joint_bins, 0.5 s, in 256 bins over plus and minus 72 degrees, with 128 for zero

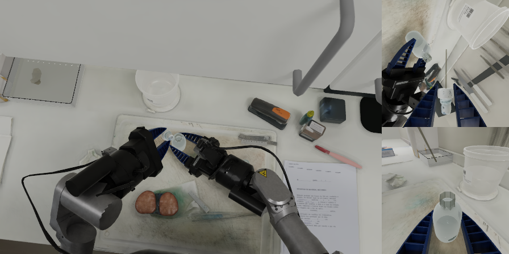R joints -23 -24 40 -68 51 -28 -22, 406 45 46, 44 85 -27, 89 -46 0, 42. L joints 3 5 -12 -138 18 75 -28, 383 69 185, 69 -41 -60, 72 40 56, 26. Camera 161 -22 986, 30 3 -95, 12 -99 0

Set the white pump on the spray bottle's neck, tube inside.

128 128 128 127 128 128 128 76 122 132 131 132 138 129 83 34
